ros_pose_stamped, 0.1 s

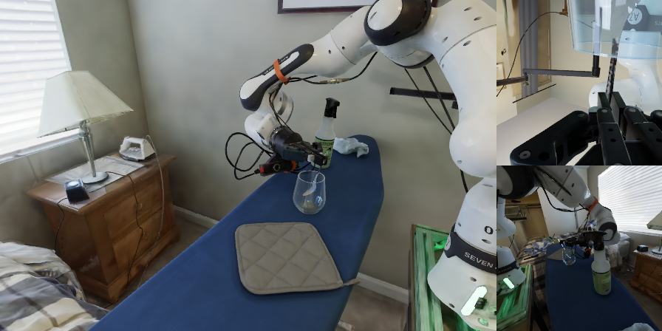R 345 -66 149, -85 53 -1, -53 -85 -3, 8. Camera 200 592 437, 43 -80 -42, -88 -47 -1
pose: {position: {x: 0.3454, y: -0.0657, z: 0.1487}, orientation: {x: -0.684, y: 0.187, z: 0.674, w: 0.206}}
gripper: {position: 0.0084}

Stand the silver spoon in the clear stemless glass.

pose: {position: {x: 0.3494, y: -0.0663, z: 0.1287}, orientation: {x: -0.692, y: 0.197, z: 0.668, w: 0.190}}
gripper: {position: 0.0002}
